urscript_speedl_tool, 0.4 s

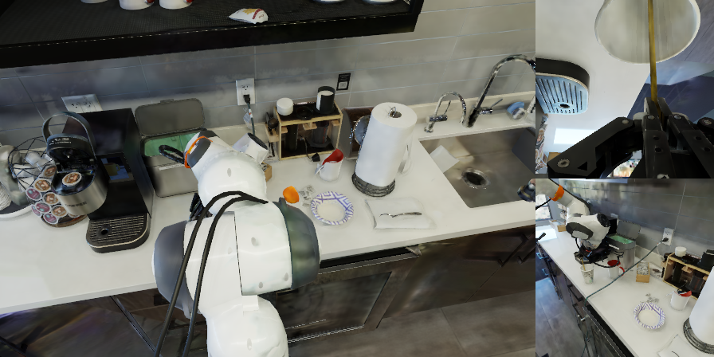R -242 833 596, -61 76 -22, 33 -1 -94, 6. Camera 1008, -1 73 69, 100 1 0

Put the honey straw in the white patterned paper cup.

speedl(in_tool([0.015, 0.001, 0.011, 0.00, -0.01, 0.01]), a=5)
rq_move(166)
